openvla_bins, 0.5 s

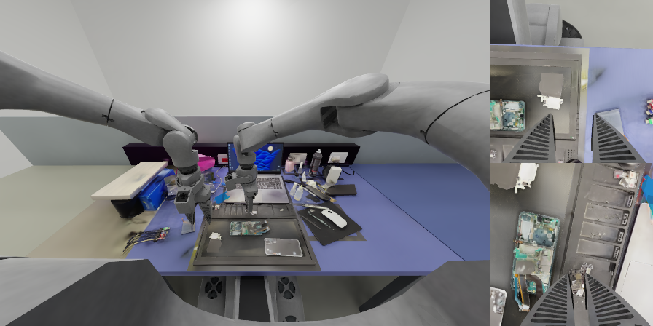R 19 221 666, 5 87 49, -24 -47 85, 20. L -174 228 544, 0 87 50, -100 2 -3, 56. Base. Camera 573, 0 -86 -51

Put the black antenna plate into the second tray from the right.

159 128 129 124 128 129 38 128 128 128 128 128 128 122 128 128 128
